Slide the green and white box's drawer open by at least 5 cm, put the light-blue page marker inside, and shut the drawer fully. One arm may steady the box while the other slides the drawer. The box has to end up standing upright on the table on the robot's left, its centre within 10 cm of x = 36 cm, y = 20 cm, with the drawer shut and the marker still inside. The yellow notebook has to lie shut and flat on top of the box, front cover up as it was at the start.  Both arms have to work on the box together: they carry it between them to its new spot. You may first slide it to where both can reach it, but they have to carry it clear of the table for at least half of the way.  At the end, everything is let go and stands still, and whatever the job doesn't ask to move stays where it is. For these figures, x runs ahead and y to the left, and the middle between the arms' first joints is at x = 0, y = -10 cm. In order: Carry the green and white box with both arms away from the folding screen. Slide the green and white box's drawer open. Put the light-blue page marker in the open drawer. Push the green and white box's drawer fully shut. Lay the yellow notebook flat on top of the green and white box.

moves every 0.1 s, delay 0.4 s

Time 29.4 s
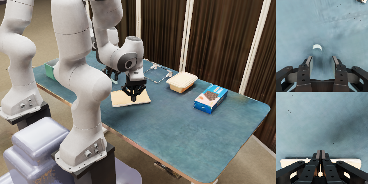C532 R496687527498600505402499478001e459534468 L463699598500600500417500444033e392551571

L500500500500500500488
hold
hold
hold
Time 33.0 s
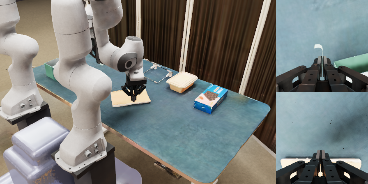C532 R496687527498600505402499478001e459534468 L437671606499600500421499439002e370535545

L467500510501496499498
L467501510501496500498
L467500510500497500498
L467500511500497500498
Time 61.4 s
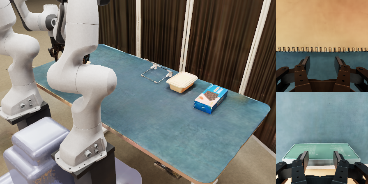C532 R417676591496600503437500422045e451546498 L380676621504600496437499422045e356533541

hold
hold
hold
R501495499500499500540 L499496501500499500540
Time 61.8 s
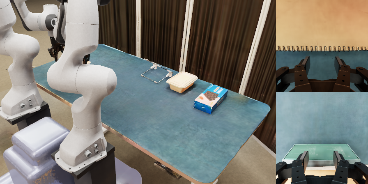C532 R417676590496600502437499422045e452546498 L380676621504600496437499422045e356533541

R502490498500499500540 L498491502500499500540
R505480495500500500536 L495479504500500500536
R507473493500500500527 L493471505500500500527
R509468492500500500518 L491466506500500500518
R509467492500500500509 L491467506500500500509
R508472493 L492471505
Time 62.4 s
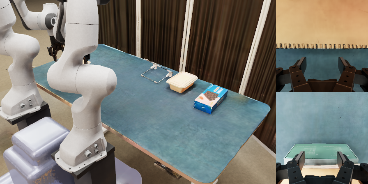C532 R419670589496600503438500422071e451543493 L378671623504600496438499422071e354533537

R507476494 L493474504
R503488497 L496486501
R501496499 L499496500
R499502500 L501502499
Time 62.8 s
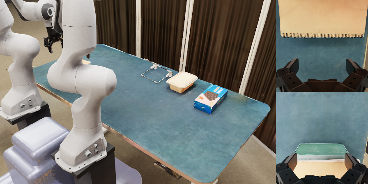C532 R422659587496600503438500422085e450539485 L375659625504600497438500422085e352533529

R500502501
R500501502
R500501502
hold
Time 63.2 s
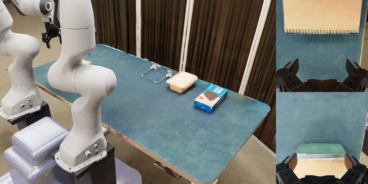C532 R423655586496600502438499421085e449538481 L374655626503600496438499422085e351534526

hold
hold
hold
hold
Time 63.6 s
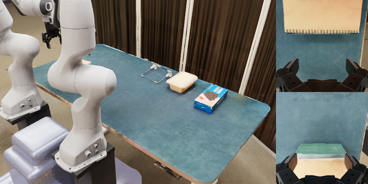C532 R423655586496600503438500422085e449538482 L374655626503600496438499422085e351534526

hold
hold
hold
hold
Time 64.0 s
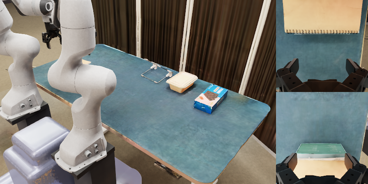C532 R423655586496600503438499422085e450538482 L374655626504600496438499422085e351534526

hold
hold
hold
hold
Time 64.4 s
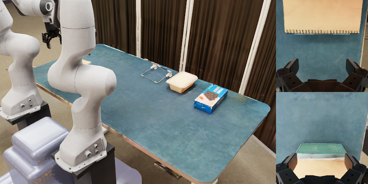C532 R423655586496600503438500422085e450538482 L374655626504600496438499422085e351534526

hold
hold
hold
hold
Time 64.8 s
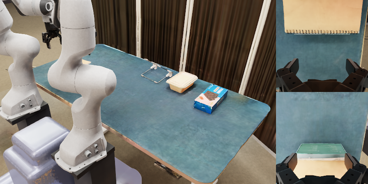C532 R423655586496600503438500422085e450538482 L374655626504600496438499422085e351534526

done
